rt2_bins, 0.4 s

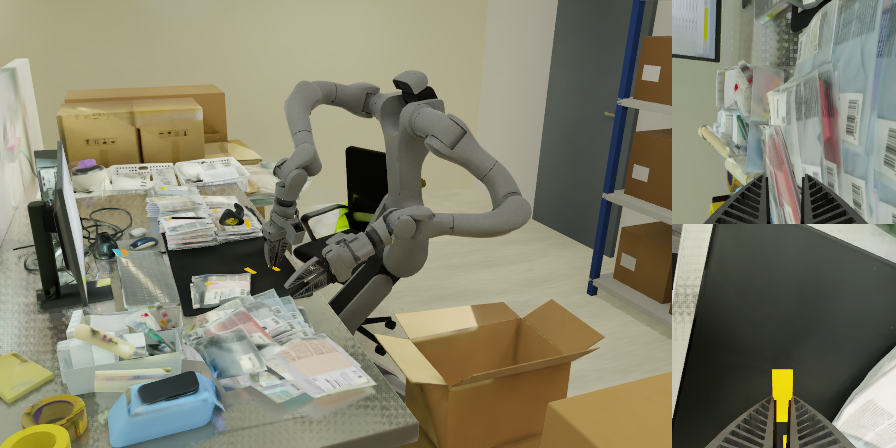R 199 14 72, 11 -32 -94, 94 34 -1, 9. L 226 334 136, 90 -1 -44, -44 -6 -90, 25. Base. Camera 615 1715 841, -33 -88 -34, -94 35 0

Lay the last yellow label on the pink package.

0 159 134 132 129 128 171 248 128 128 128 128 128 128 201 128 128 128
